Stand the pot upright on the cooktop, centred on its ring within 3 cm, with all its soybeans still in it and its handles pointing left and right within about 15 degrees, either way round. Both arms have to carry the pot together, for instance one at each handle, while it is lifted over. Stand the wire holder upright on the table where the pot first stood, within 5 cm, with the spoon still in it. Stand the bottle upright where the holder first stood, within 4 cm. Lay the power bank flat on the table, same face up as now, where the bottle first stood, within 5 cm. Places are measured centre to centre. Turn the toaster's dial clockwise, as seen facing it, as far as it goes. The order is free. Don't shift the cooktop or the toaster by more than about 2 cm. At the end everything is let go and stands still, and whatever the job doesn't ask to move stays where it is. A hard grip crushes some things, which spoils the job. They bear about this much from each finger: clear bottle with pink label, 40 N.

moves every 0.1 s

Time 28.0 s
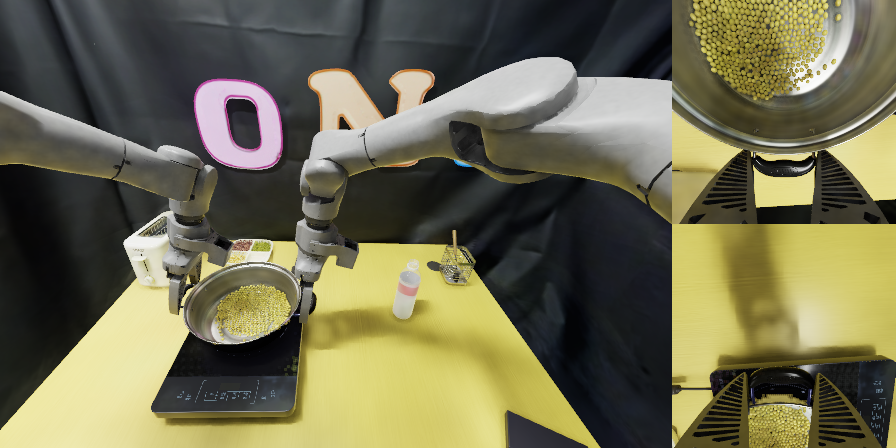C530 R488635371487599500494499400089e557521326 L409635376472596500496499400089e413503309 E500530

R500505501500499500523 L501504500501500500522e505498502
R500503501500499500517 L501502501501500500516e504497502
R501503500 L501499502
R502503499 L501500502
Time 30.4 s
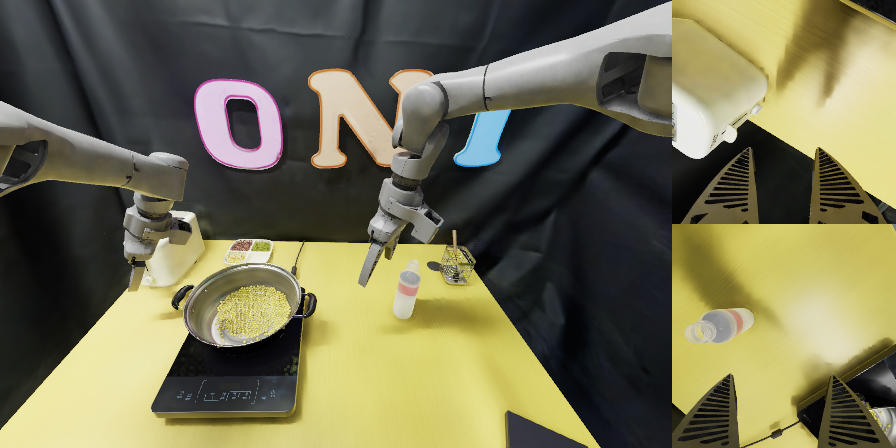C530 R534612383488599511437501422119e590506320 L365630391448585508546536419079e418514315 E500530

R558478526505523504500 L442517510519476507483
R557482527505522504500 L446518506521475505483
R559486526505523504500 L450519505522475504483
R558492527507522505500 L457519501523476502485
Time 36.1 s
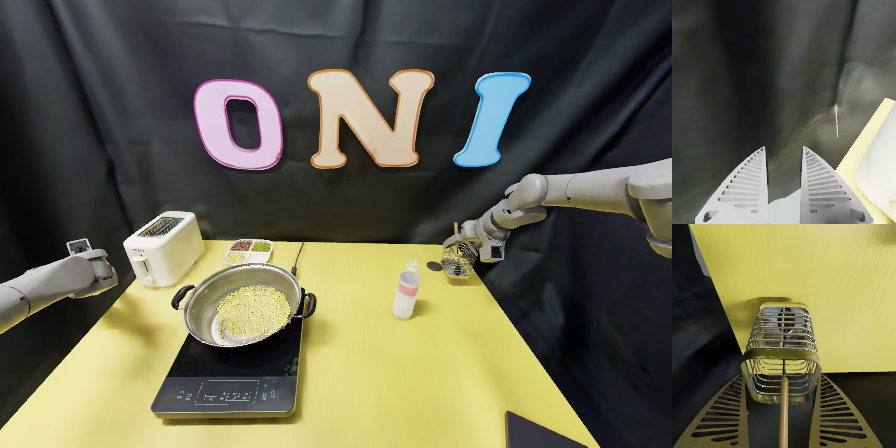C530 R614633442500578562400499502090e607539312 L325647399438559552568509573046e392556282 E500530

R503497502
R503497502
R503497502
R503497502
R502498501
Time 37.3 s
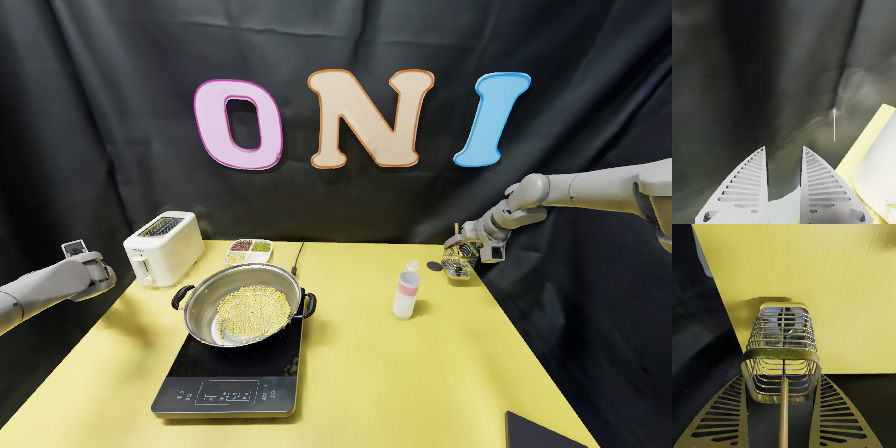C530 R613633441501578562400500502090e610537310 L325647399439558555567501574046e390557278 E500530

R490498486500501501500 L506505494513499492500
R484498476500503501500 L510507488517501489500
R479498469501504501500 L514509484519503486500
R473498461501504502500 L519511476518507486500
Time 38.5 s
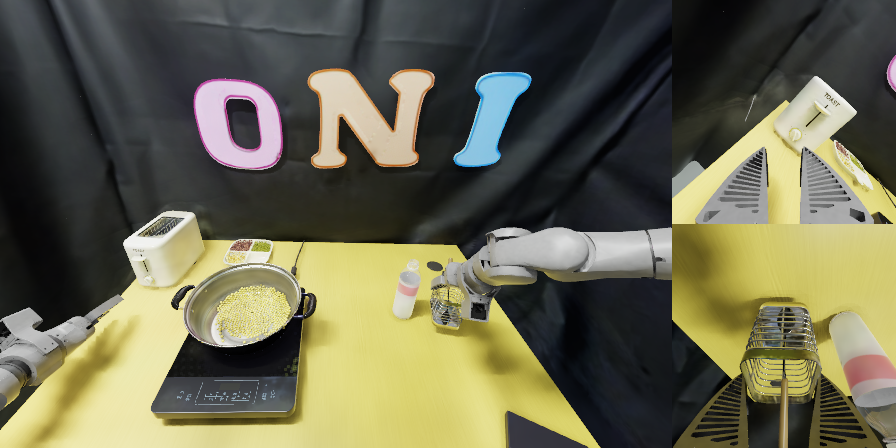C530 R586635389513578562402501520090e631535281 L356648379497530595574436523046e384559246 E500530

R467509443500503502500 L523504476504512497500e502507490
R461507445499498502500 L518503483503509498500e502508491
R456505448499494501500 L515506485501507498500
R450501455499489501500 L511504490501505499500
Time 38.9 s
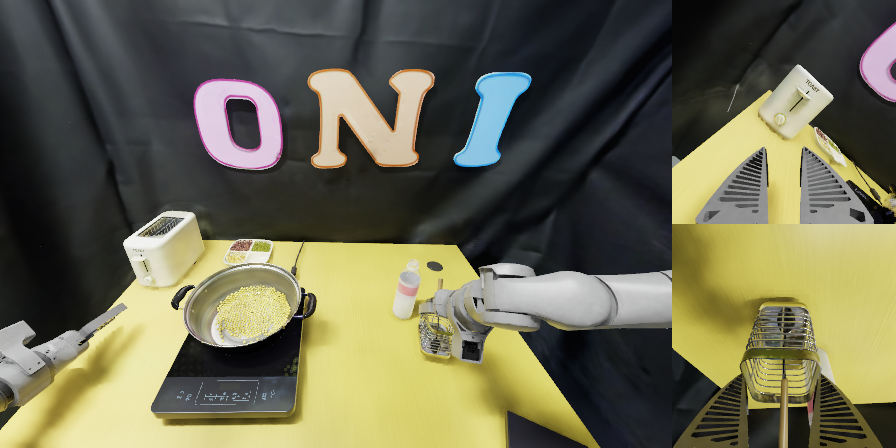C530 R572636368510578562401500515090e632539276 L362648373509526596574433511046e384560243 E500530

R446500458499485501500 L508503493501504500500
R445497464499482500500 L505503496
R444498465499480500500e499493509 L503502498
R443497468499478500500e497490513 L503502499
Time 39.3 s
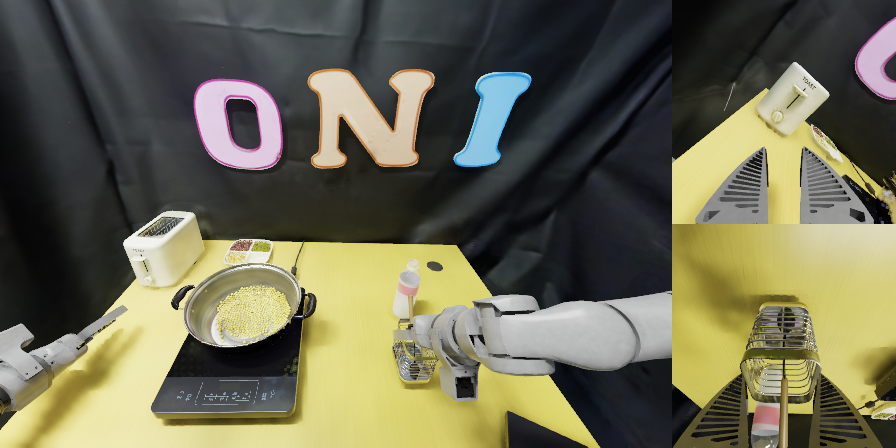C530 R551636353494578562400500491090e632539277 L363648372511525596574433509046e384561243 E500530

R442492474500477500500 L503502499
R449495477501480500500 L503502499
R456500477500483500500 L502502499
R470509482499488500500 L502502499
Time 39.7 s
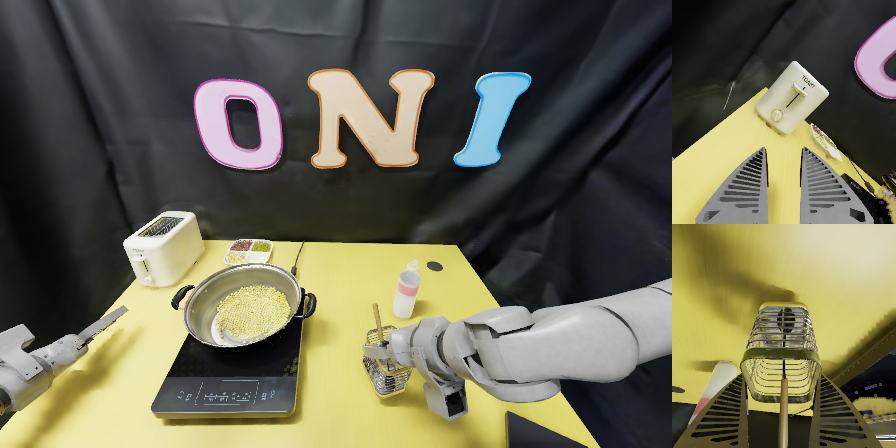C530 R533634345478578559406500466090e630537284 L364648372511525596574433509046e384561243 E500530

R481513488499492500500
R491517494499496500500
R496519497
R498515499
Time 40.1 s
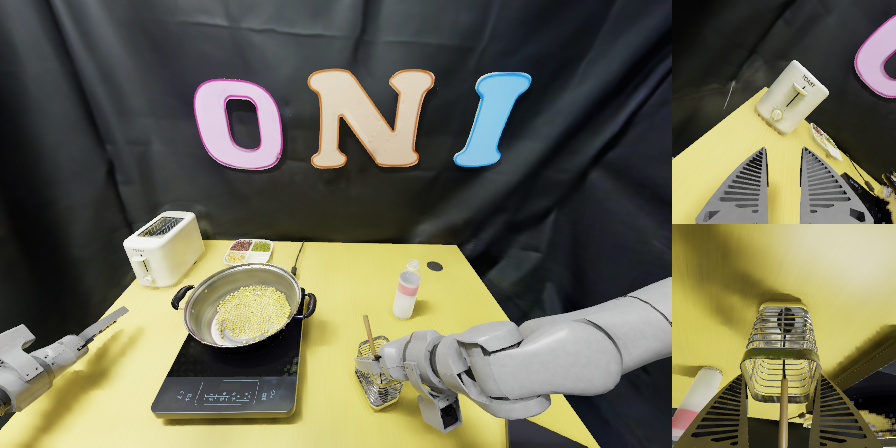C530 R530640342476578557408500461090e628539287 L364649372511525596574433509046e385561243 E500530

R498511498
R498506499500500501531
R498503499500500501531
R499501499500500500519e498498504
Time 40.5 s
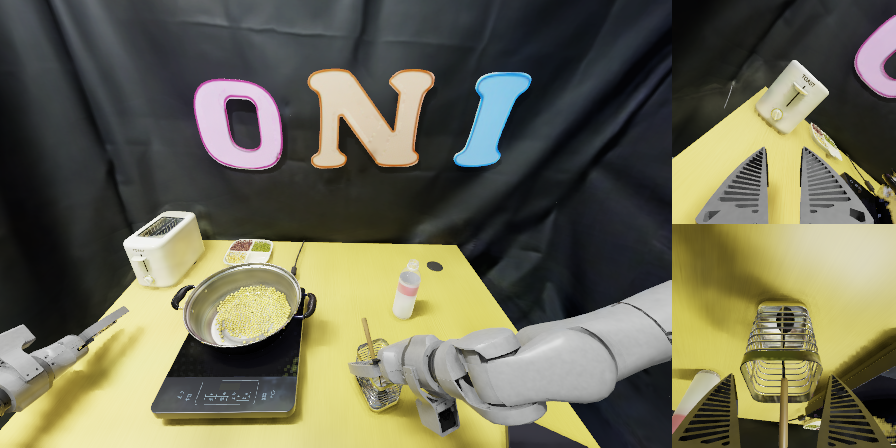C530 R530642342475578557408499461117e628540288 L364649372511525596574433509046e385561243 E500530

R499501499e498498505
hold
hold
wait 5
R503490493
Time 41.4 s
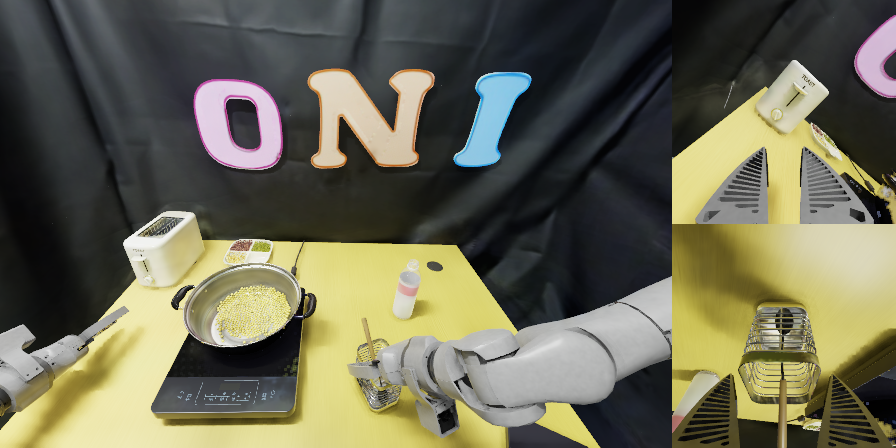C530 R529643342475578557408500461118e627539288 L364649372511525596574433509046e385561243 E500530

R506480485
R507474483
R507471487501501500500
R505470507503503502495
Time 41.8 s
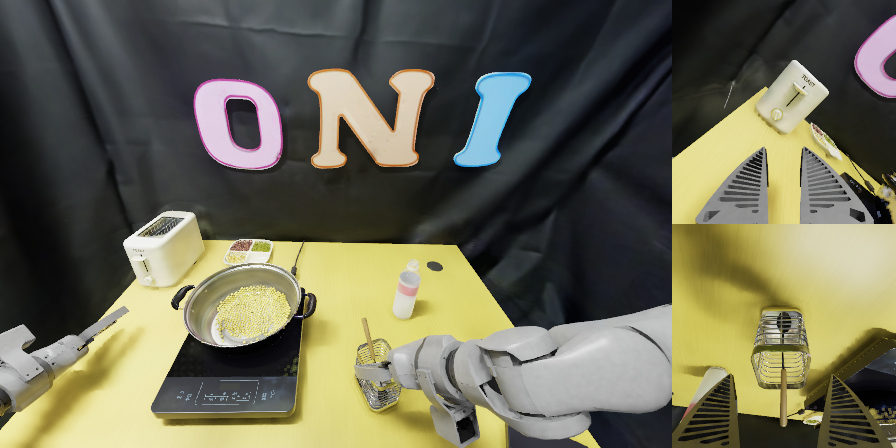C530 R532634336476578557407499462118e632536280 L364649372511525596574433509046e385561243 E500530

R502471524504505504495
R502471543506508505490e498488510
R501468557507510506490e494486522
R511473558508511505490
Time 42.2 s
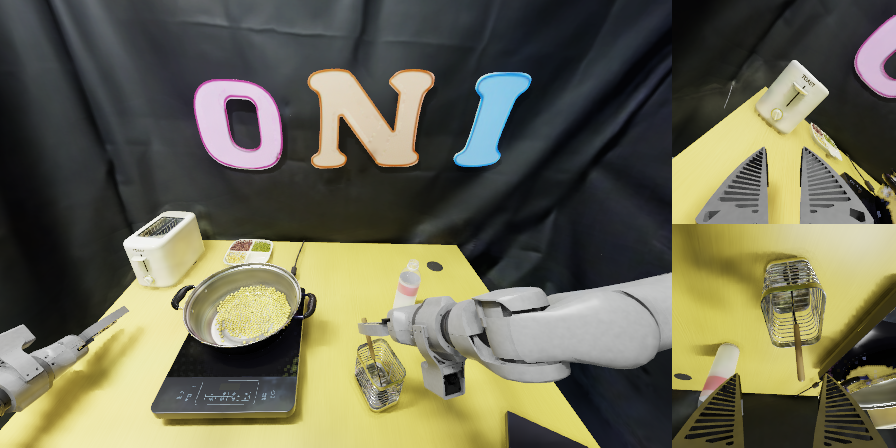C530 R534622353478572566404494474103e631533281 L364649372511525596574433509046e385561243 E500530

R523481551507512503490
R539492544506513500493
R550497542506514498500
R549501537505512497500
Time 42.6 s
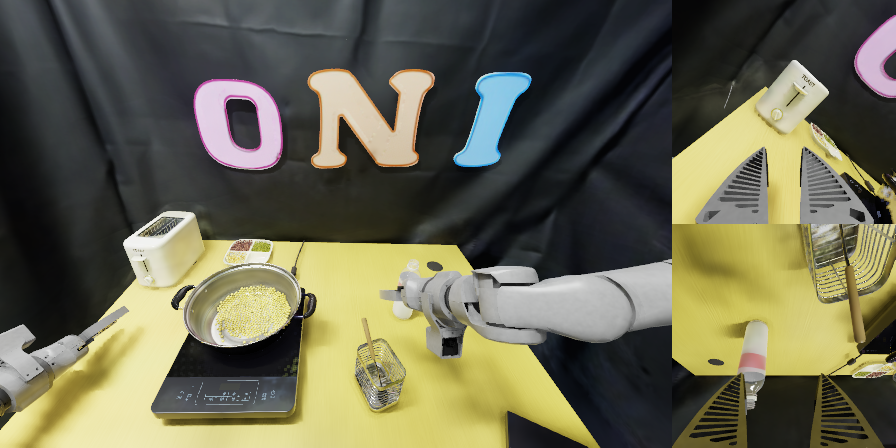C530 R548619371491566574400496491094e631533281 L364649372511525596574433509046e385561243 E500530

R543504532504509497500
R530503523503506497500e499494505
R519502516502504498500e498492507
R508499508
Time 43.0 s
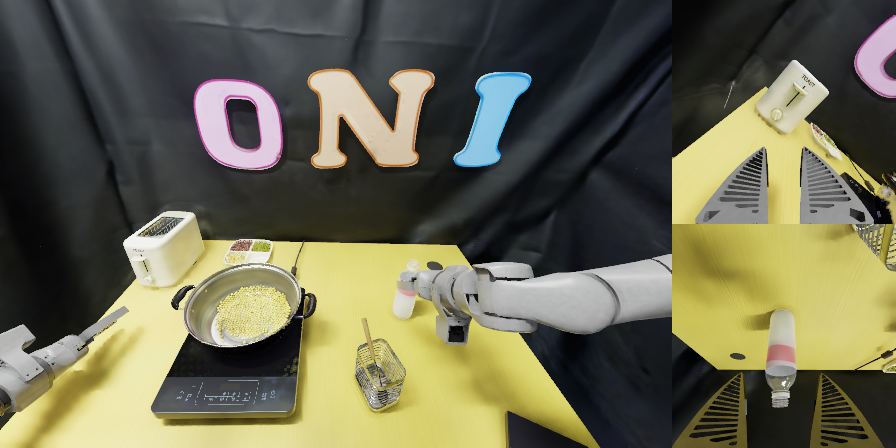C530 R559620380499564577400499500094e631532282 L364649372511525596574433509046e385561243 E500530

R502499502
R500501499
hold
R500509513
R500518527
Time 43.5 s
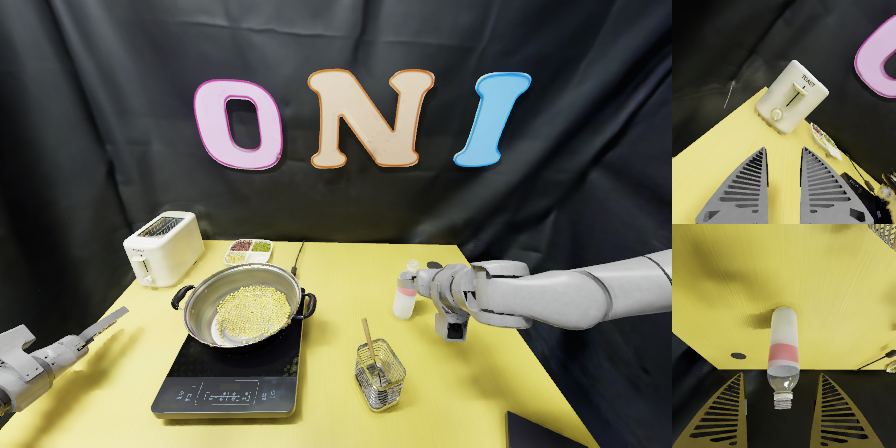C530 R560622384499563577400499500094e630532285 L364649372511525596574433509046e385561243 E500530

R499526535
R499532535
R498527526500499500495
R498521518500499500495
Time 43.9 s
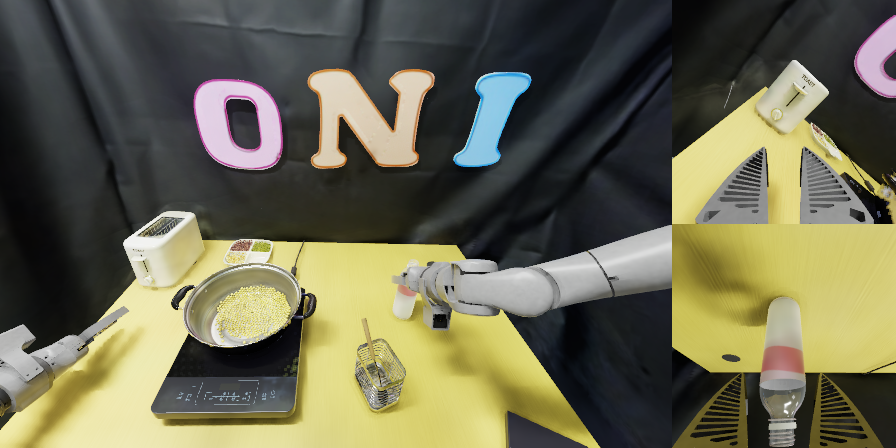C530 R560632397499563578400499500090e625534294 L364649372511525596574433509046e385561243 E500530

R498514511500500500492
R499509508500500500492
R498505504500499500492
R498502502500499500492
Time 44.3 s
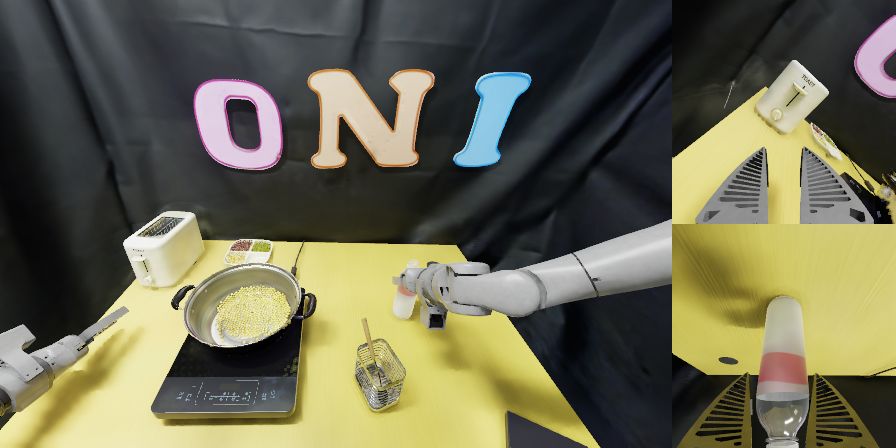C530 R560635399499563578400499499077e623536297 L364649372511525596574433509046e385561243 E500530

R498500500500500500492
R498500500500500500492
R499500500500500500492
R499500500500500500492
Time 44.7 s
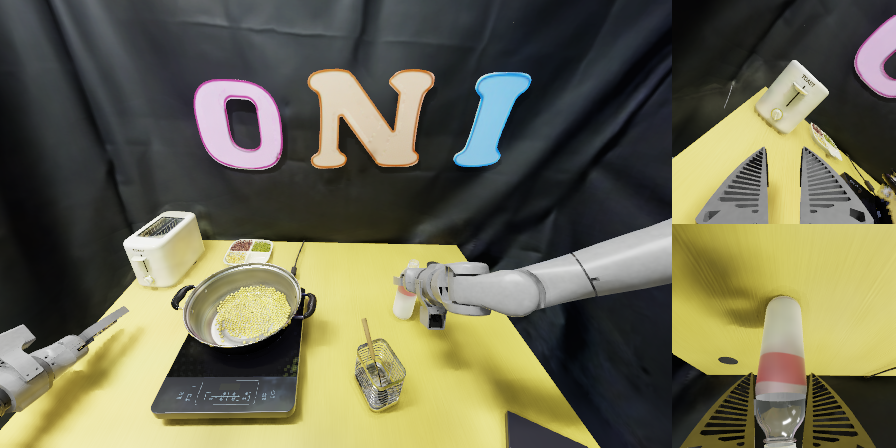C530 R559635400499563578400500499069e623536297 L364649372511525596574433509046e385561243 E500530

R499500500500500500492
R499500500500500500495
R500500500500500500495
R500495500500500500506
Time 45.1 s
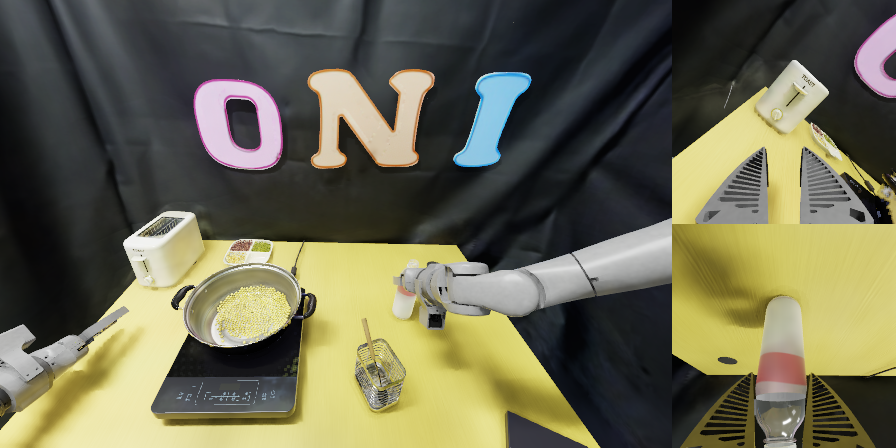C530 R559635399499563578400499499068e623535297 L364649372511525596574433509046e385561243 E500530

R500490500
R500481500
R501476500
R501478501
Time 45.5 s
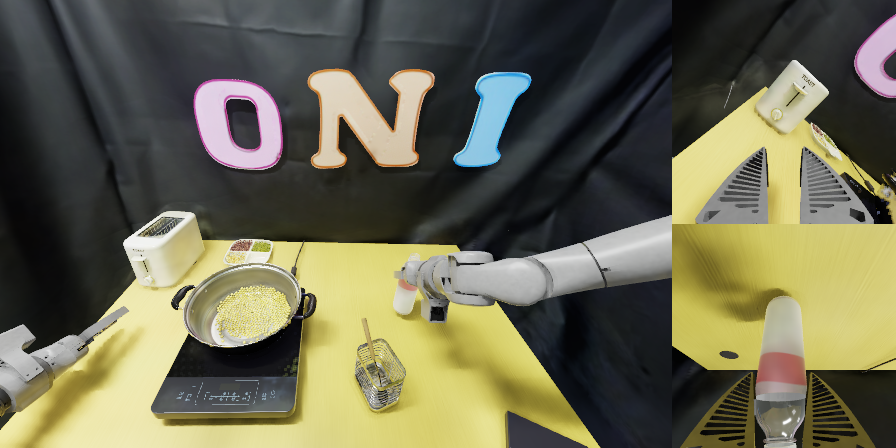C530 R559628399499563578400499500068e624533295 L364649372511525596574433509046e385561243 E500530

R501483501
R501491501
R501496500
hold
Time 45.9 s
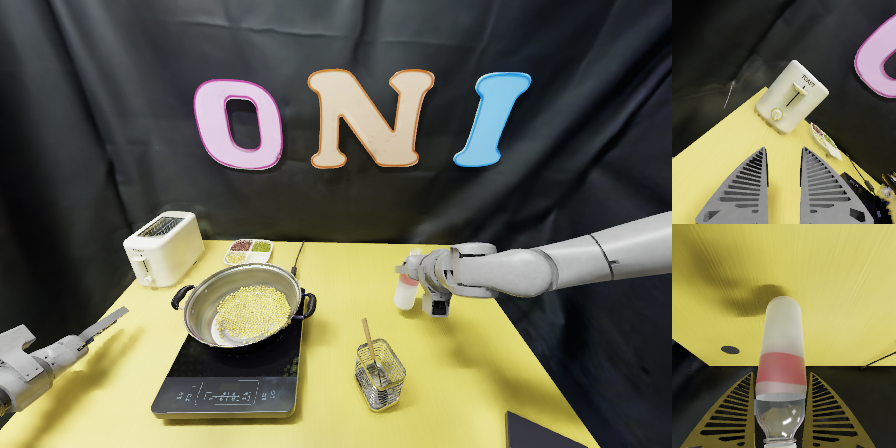C530 R559625400499563578400499500068e625531294 L364649372511525596574433509046e385561243 E500530

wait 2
R509500507499501500500
R517500514499503500500
R531497527500505500500
R540497534501506500500
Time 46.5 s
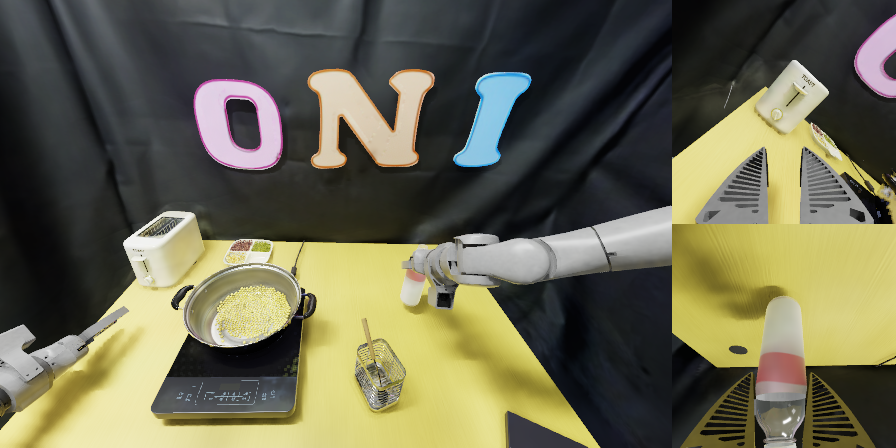C530 R567625406503564577400499504068e625531295 L364649372511525596574433509046e385561243 E500530

R550497540501506499500
R553498541500506499500
R555498540500504499500
R555498539
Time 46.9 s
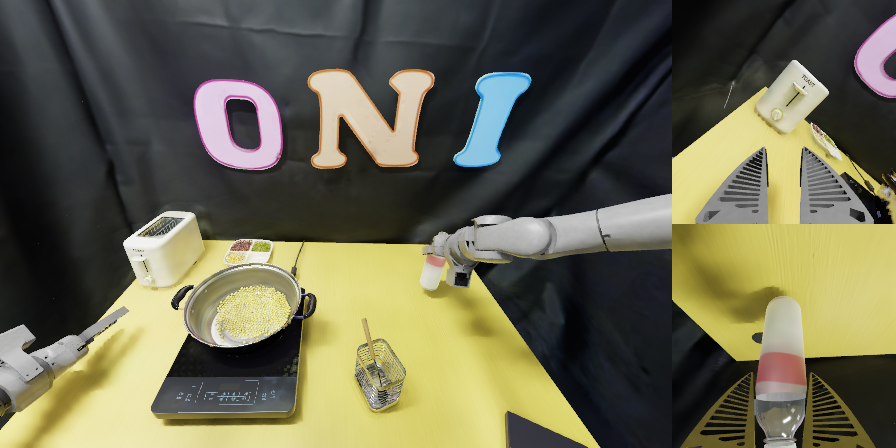C530 R588625423508563577401499511068e624531296 L364649372511525596574433509046e385561243 E500530

R557499536e500507500
R557500535500499500500e498509503
R555508526
R549508523
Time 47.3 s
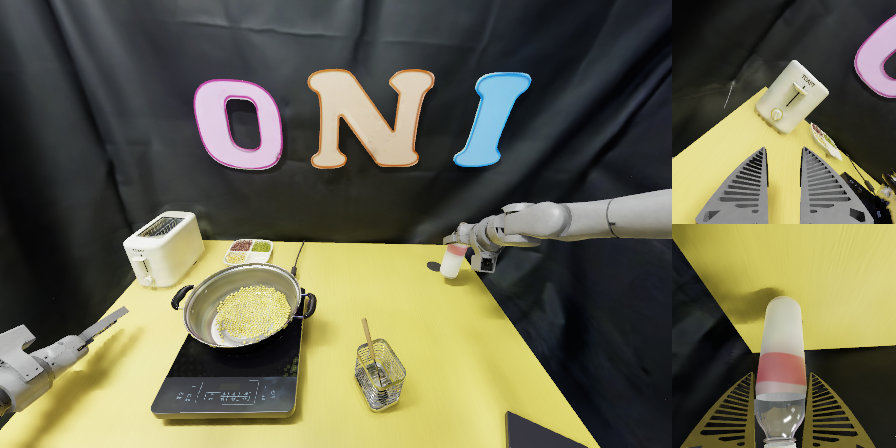C530 R609624437507563577400499510068e623533297 L364649372511525596574433509046e385561243 E500530

R530511517
R518518509
R506523503
R502522501
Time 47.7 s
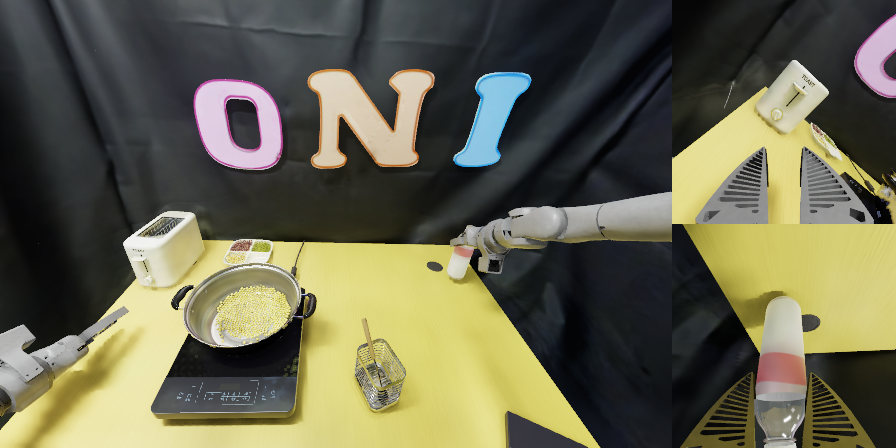C530 R616630441507564577400500510068e620537300 L364649372511525596574433509046e385561243 E500530

R498517500
R498513500
R498506501501499500526
R499502501501499500526
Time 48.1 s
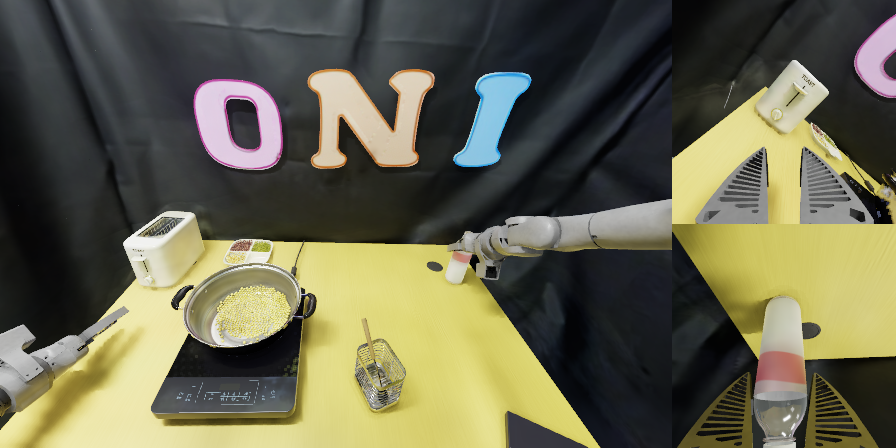C530 R615635440507564577400499509084e619539301 L364649372511525596574433509046e385561243 E500530

R500500501500500500516
hold
hold
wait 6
R499493492
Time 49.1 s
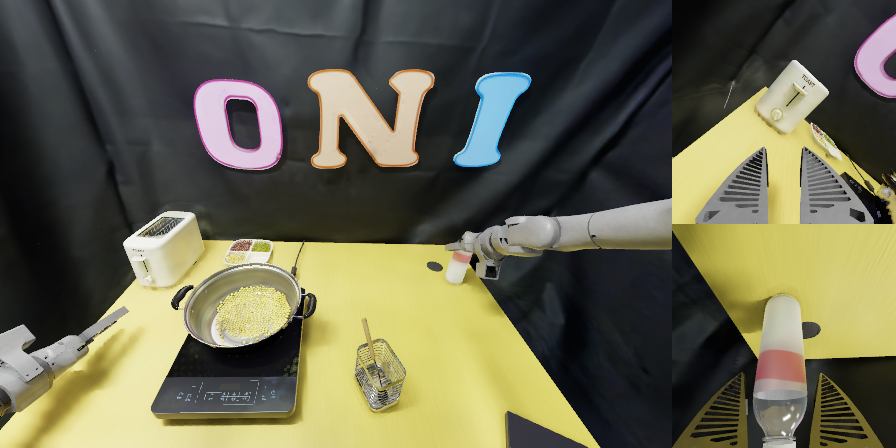C530 R615634440507564577400499510092e620538300 L364649372511525596574433509046e385561243 E500530

R498486483
R498476474
R499471469
R496479463495495500528
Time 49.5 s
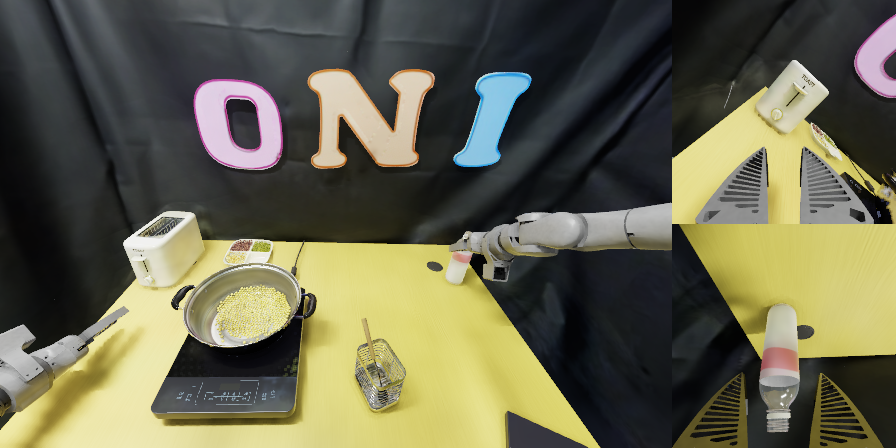C530 R614628431507564576400500509092e626534293 L364649372511525596574433509046e385561243 E500530

R493491458490491500528
R490503452484487500516
R488510447479485499500
R489514445477483497500
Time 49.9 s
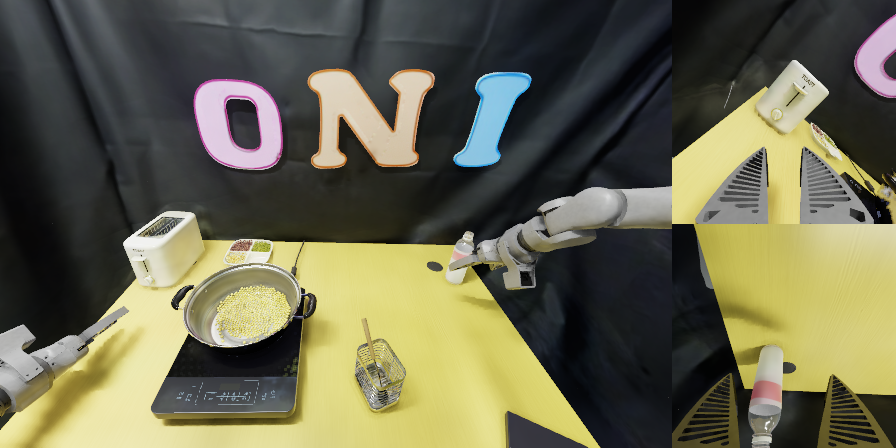C530 R609631408494582557401501489119e629527287 L364649372511525596574433509046e385561243 E500530

R489514445477483496500
R490514441477484496500
R491513439476485495500
R493510438476487493500
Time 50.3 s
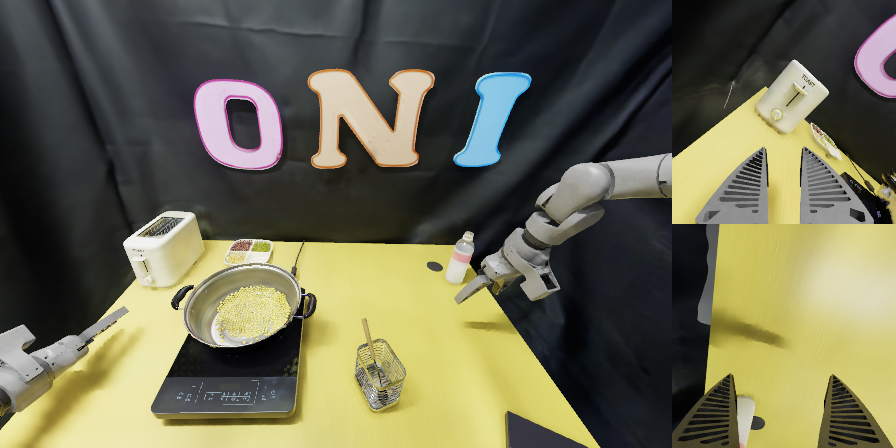C530 R604637384490596525405499468119e625520293 L364649372511525596574433509046e385561243 E500530

R494508437477489492500e486491521
R496506435479489490500e488493517
R496508432480488489500
R499507432482484488500
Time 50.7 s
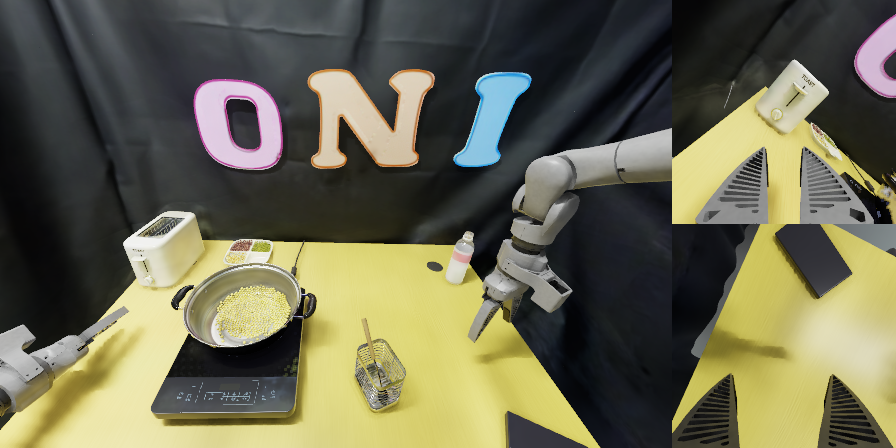C530 R603640358503600496412501453119e620516300 L364649372511525596574433509046e385561243 E500530

R502506433483481488500
R505505436485478487500
R506505437487477487500e484480513
R507505438488476488500e482478514
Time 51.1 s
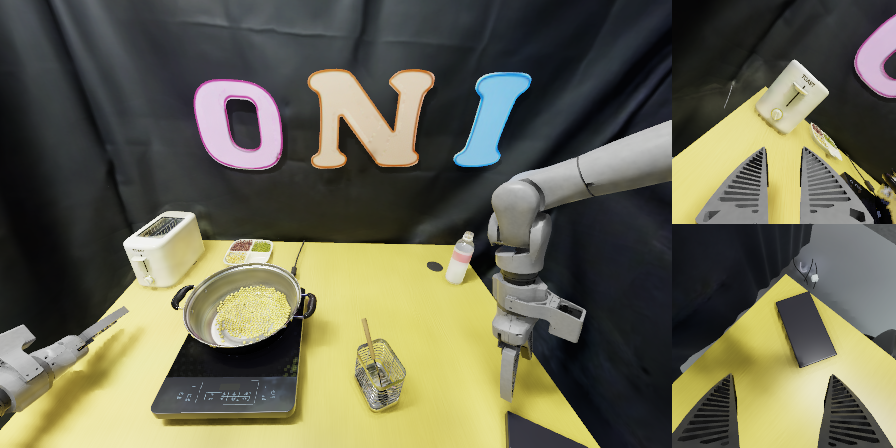C530 R606643331525595479430503428119e615512305 L364649372511525596574433509046e385561243 E500530

R504503447489475489500
R503503456491479492500
R506504460492483493500
R506502472495489495500e485492511
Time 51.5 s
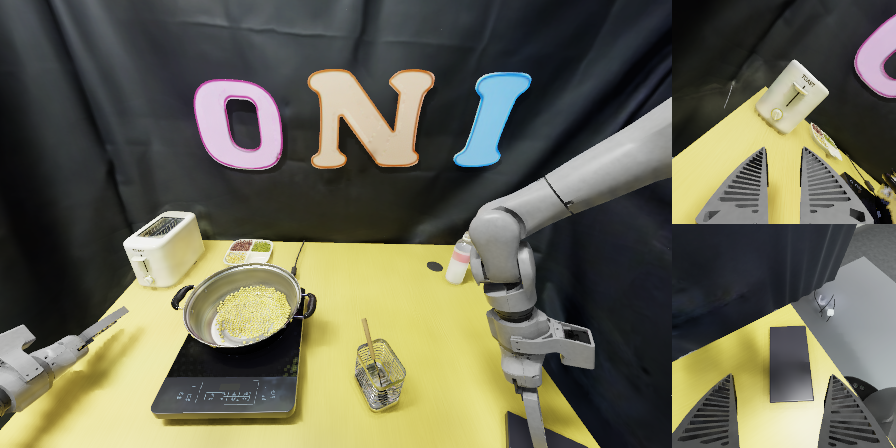C530 R607644315541589478452501412119e609509309 L364649372511525596574433509046e385561243 E500530

R504502482496494497500e486490509
R500501497499497499500
hold
R501501498
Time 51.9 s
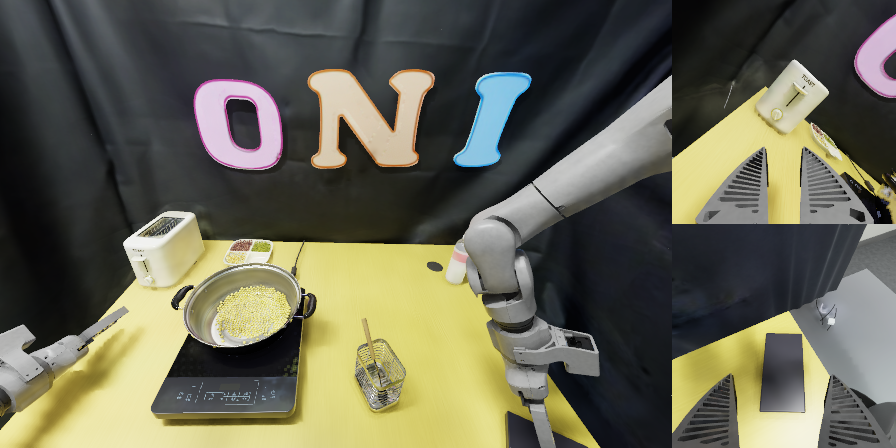C530 R608644313544587478456500410119e606507312 L364649372511525596574433509046e385561243 E500530

R501501498
hold
hold
hold
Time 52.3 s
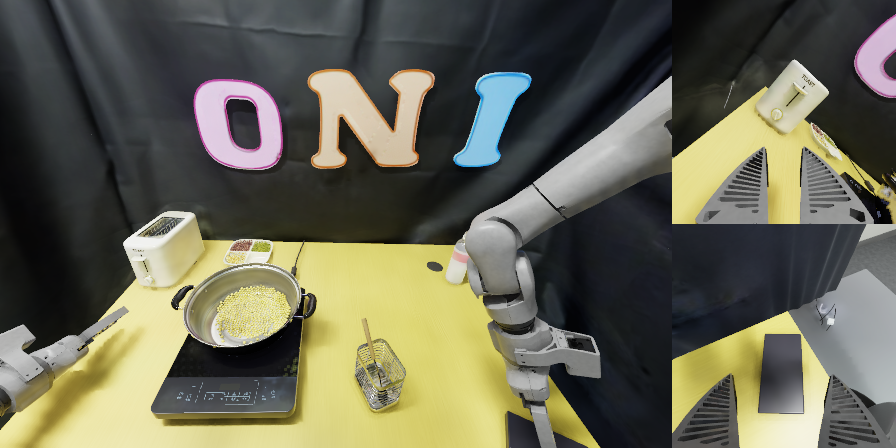C530 R608644312544587478456500410119e606508311 L364649372511525596574433509046e385561243 E500530

hold
R506512497
R512525494501501500500
R516533491
R516535490
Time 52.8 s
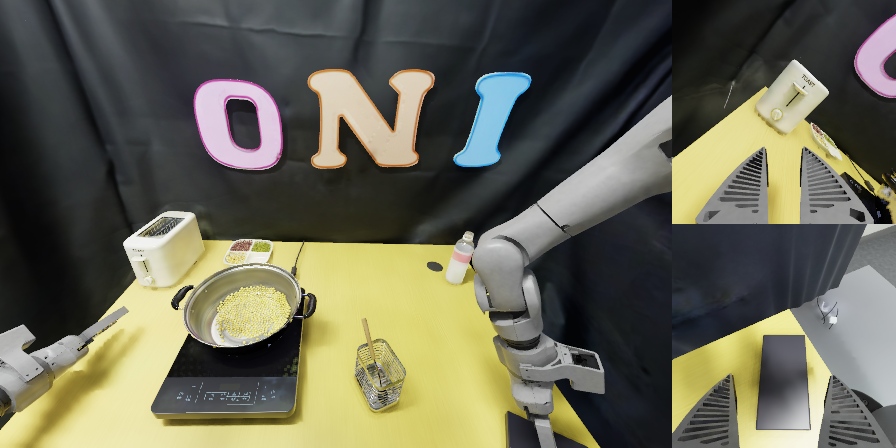C530 R613653310543588479455501411119e608512311 L364649372511525596574433509046e385561243 E500530

R513528491499500500494
R509521492499500500494
R506514494500500500488e509516494
R505510495500500500488e510515493
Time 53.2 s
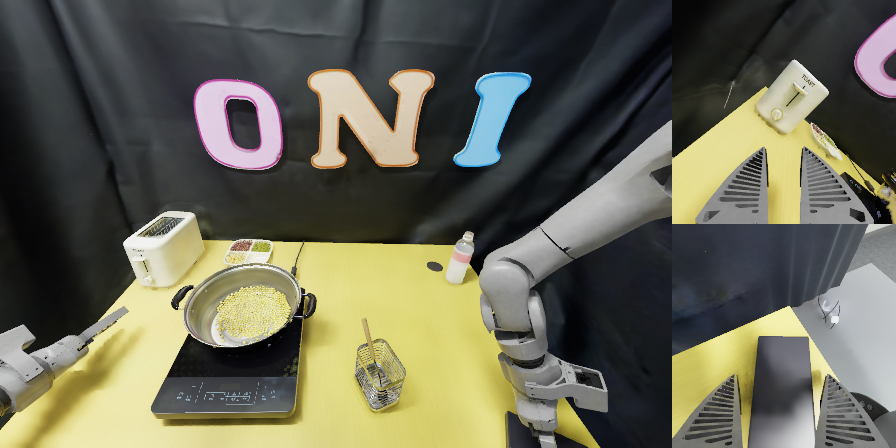C530 R616661308543588479455501411105e610519310 L364649372511525596574433509046e385561243 E500530

R503505497499500500488
R501502499499500500488
R500500501500500500488
R500499501500499500488
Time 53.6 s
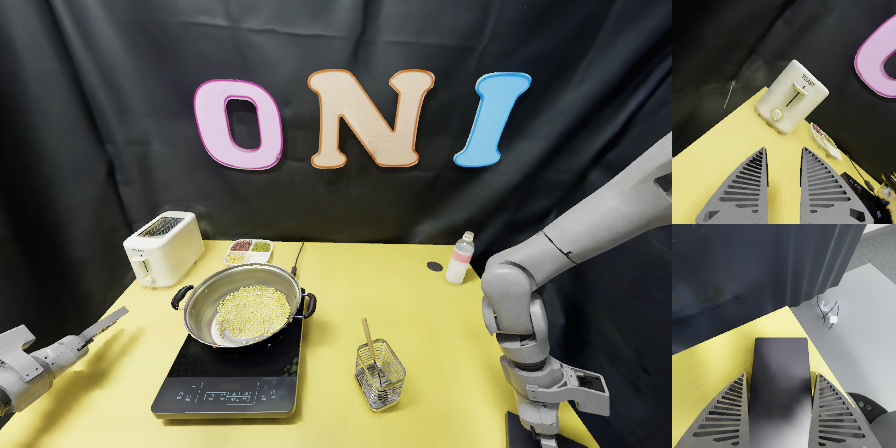C530 R617662308543588478454500411084e612520309 L364649372511525596574433509046e385561243 E500530

R500499501500499500488
R500499501500500500488
R500499501500500500488
R500499501500500500494
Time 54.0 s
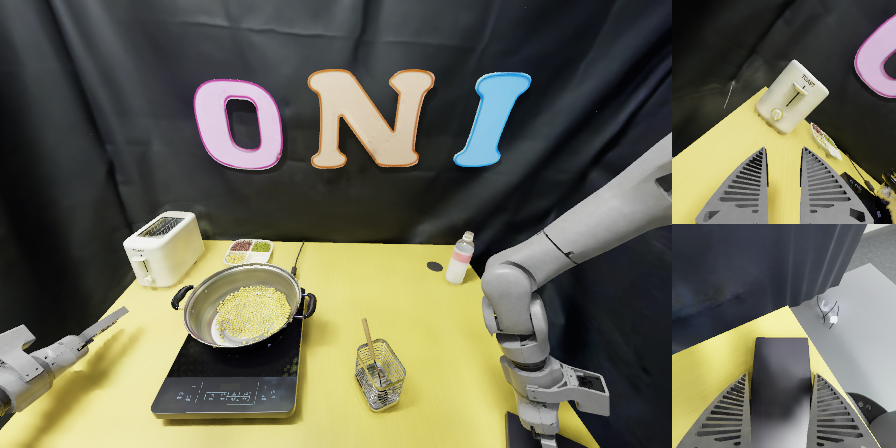C530 R617662308543588478455500411081e612520309 L364649372511525596574433509046e385561243 E500530

R500500501500500499494
R500495500500500500494
R501490499500500500504
R502482499
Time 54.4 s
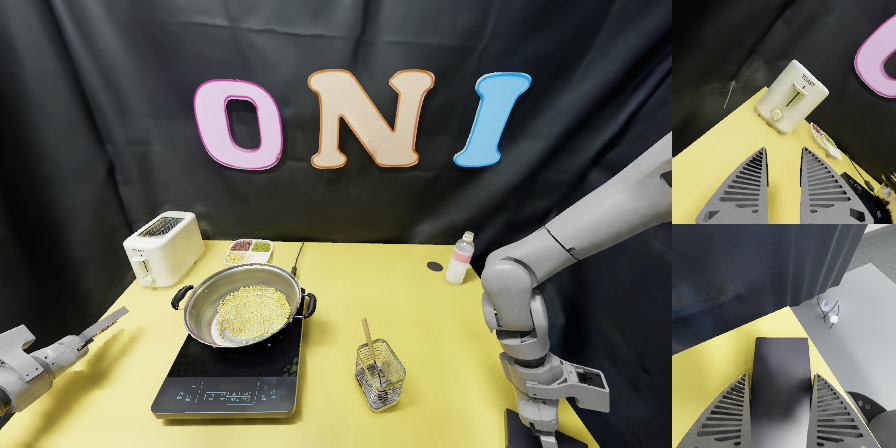C530 R616660308543588479455500411081e612519309 L364649372511525596574433509046e385561243 E500530

R503476499
R502479498
R502484499
R502491498
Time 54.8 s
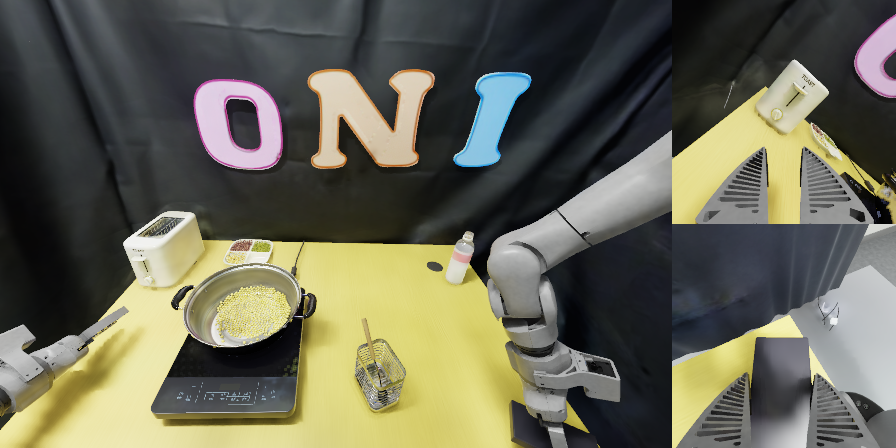C530 R616652309543588479455501411081e613514307 L364649372511525596574433509046e385561243 E500530

R502496497
R502499496
R502499496
R502499497
R502499497
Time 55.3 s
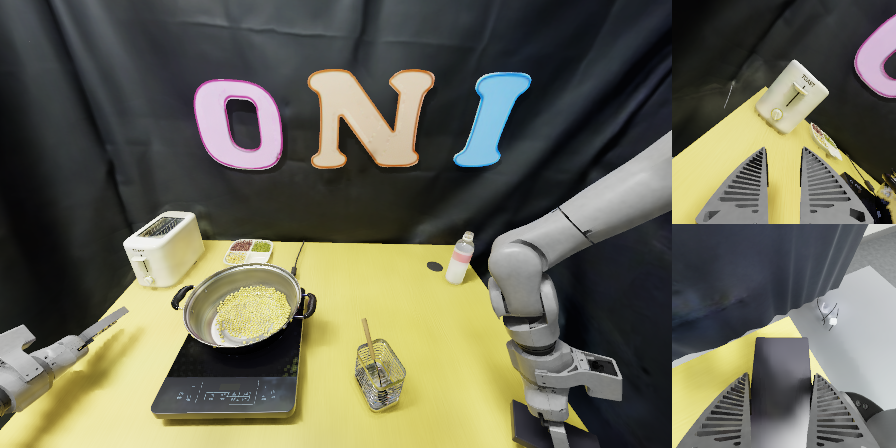C530 R616652308543588479455501411081e613513307 L364649372511525596574433509046e385561243 E500530

R501500498
hold
hold
hold
R496500509500497500500
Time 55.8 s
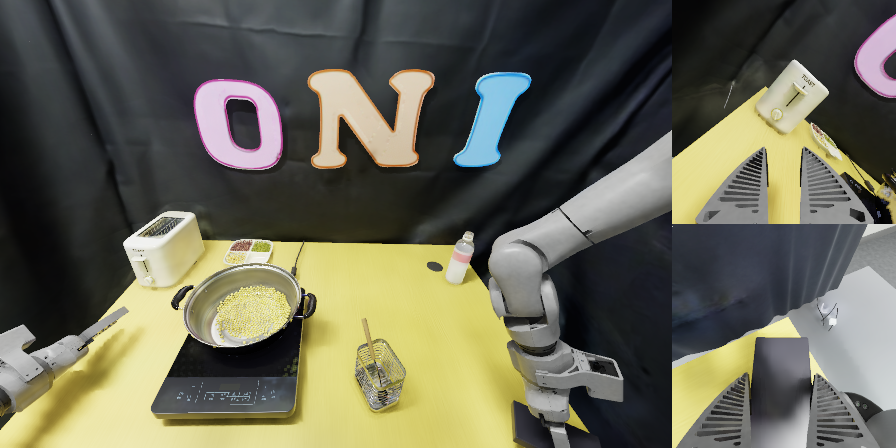C530 R616652308543588479455500411081e613513307 L364649372511525596574433509046e385561243 E500530

R492500518500494500500
R484501534500490500500
R479501543500487500500
R474501552500484500500
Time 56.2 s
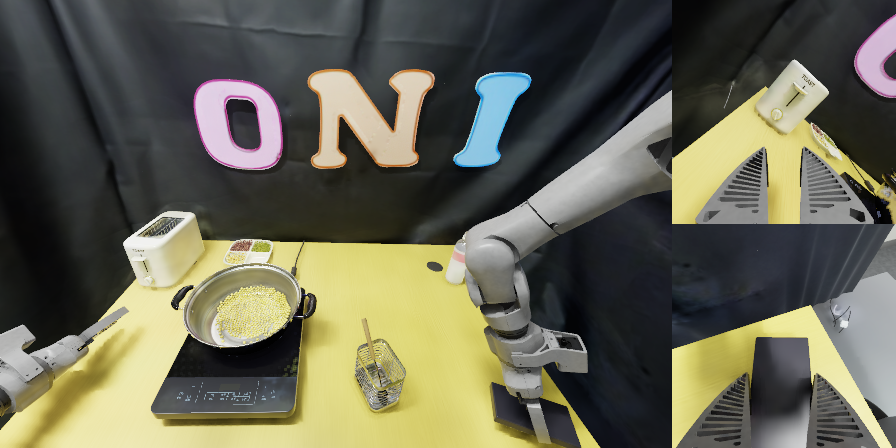C530 R610651322546588485468500405081e604513313 L364649372511525596574433509046e385561243 E500530

R472501555500483500500e457495526
R469501557500483500500e455495524
R466501559500483500500
R463501558500484501500
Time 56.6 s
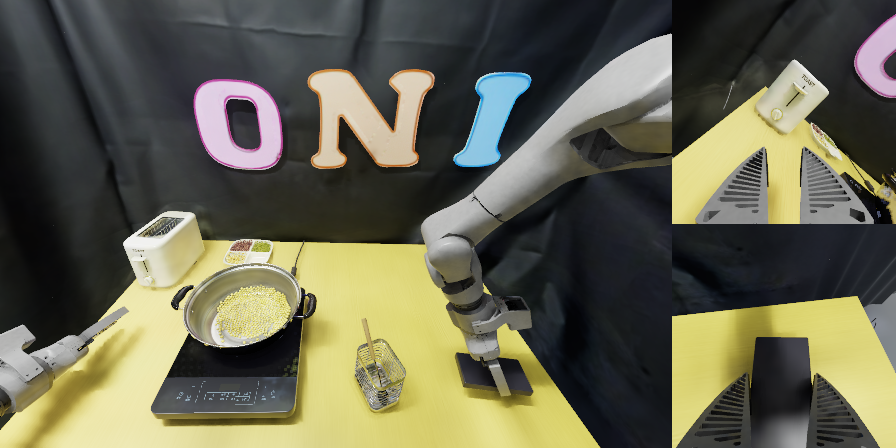C530 R599651344549587495490500401081e588512321 L364649372511525596574433509046e385561243 E500530

R459502557500485501500
R458502556500485501500
R457503555500485501500
R458503554500484501500
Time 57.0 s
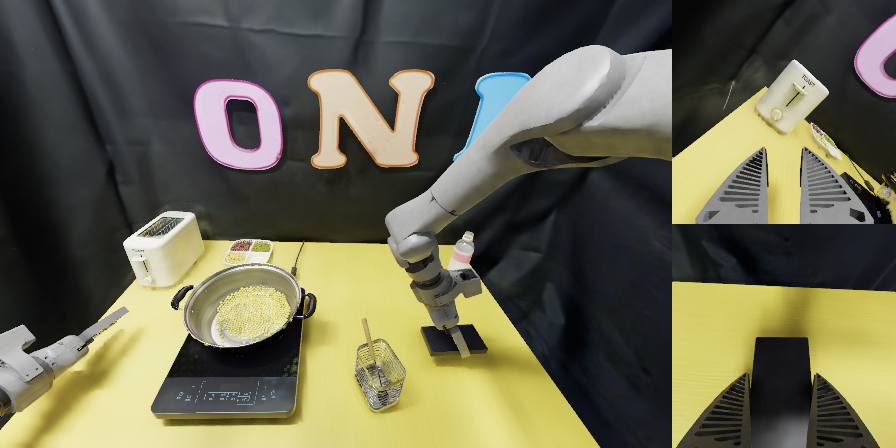C530 R584650366549587505510500400081e574514325 L364649372511525596574433509046e385561243 E500530

R459503554500484501500
R461503553500483501500
R462504553499483501500
R466506546499485501500
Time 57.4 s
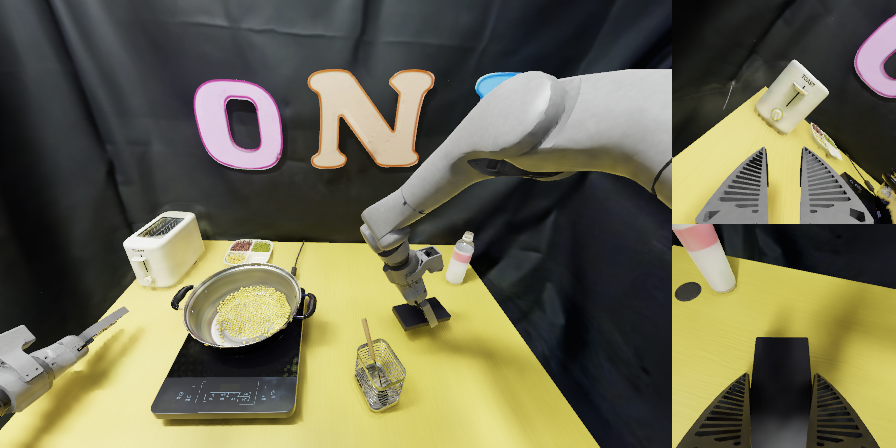C530 R571650385547587515529501404081e565518326 L364649372511525596574433509046e385561243 E500530

R470509540499486500500
R480515525499490500500
R486519513499494501500
R494521503
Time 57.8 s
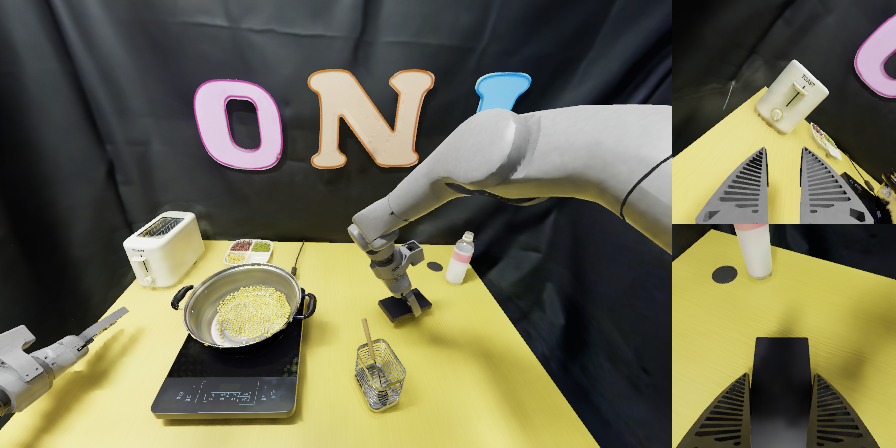C530 R562654397544587521541501409081e561526326 L364649372511525596574433509046e385561243 E500530

R497521500e503524499
R498518498e504521499
R498515496
R499508498500500500540
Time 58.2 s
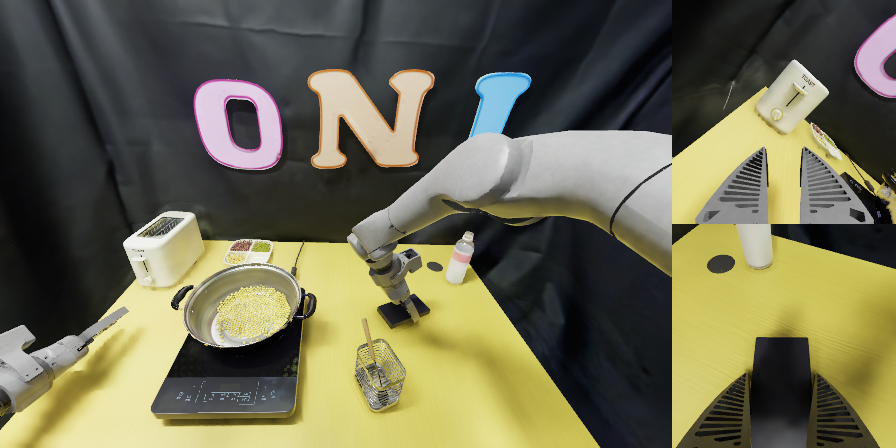C530 R563661397544587521542500409088e561533326 L364649372511525596574433509046e385561243 E500530

R497503499500500500540
R496502500500500500526
R496502499500499501505
R496502498
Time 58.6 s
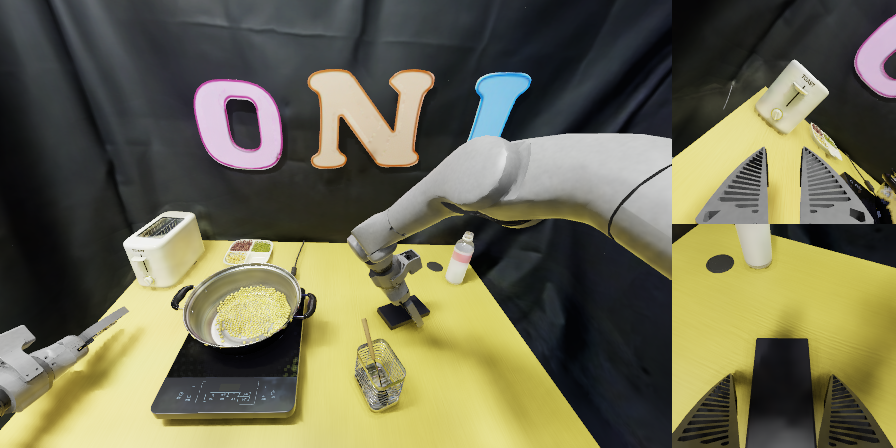C530 R563661396544587521542500409119e561534326 L364649372511525596574433509046e385561243 E500530

R497501499
R498499502
hold
hold
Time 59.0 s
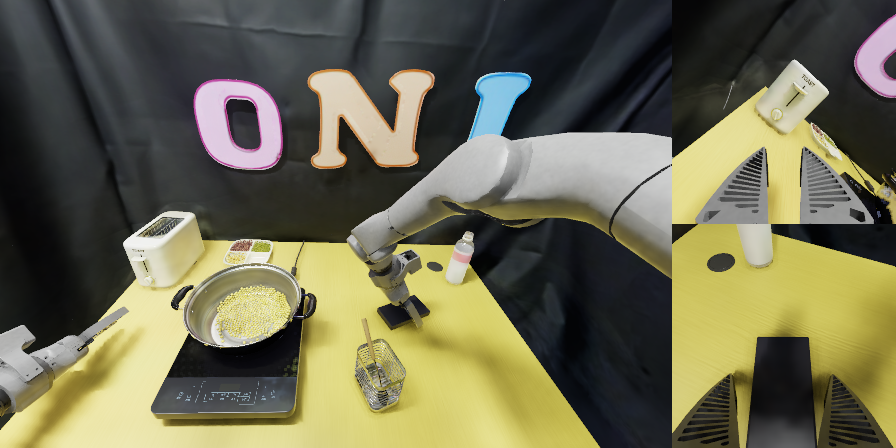C530 R562661396544588521542501409119e561533326 L364649372511525596574433509046e385561243 E500530

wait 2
R493487497
R487475494
R495472499500501501500
R505475504499502502500
